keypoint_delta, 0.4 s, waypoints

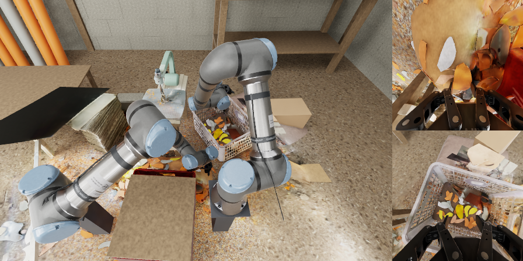R 171 938 968, 21 95 22, 73 0 -69, 72. L -72 1122 599, -51 85 11, -3 11 -99, 51. Camera 738, 0 77 64, 100 0 0

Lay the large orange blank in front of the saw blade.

R500500500497500503503500497 L501500500502495542499504462
